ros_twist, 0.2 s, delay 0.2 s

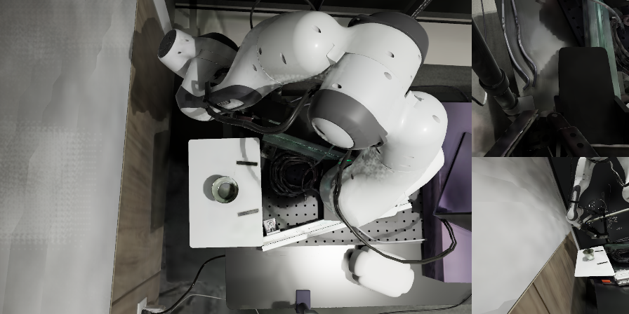R 246 -210 121, -63 21 -74, 28 96 4, 50. Camera 307 88 1312, 0 -13 -99, -100 -2 0

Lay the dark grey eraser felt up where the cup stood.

twist: {linear: {x: 0.000, y: 0.000, z: -0.022}, angular: {x: -0.01, y: -0.01, z: 0.03}}
gripper: {position: 0.010}
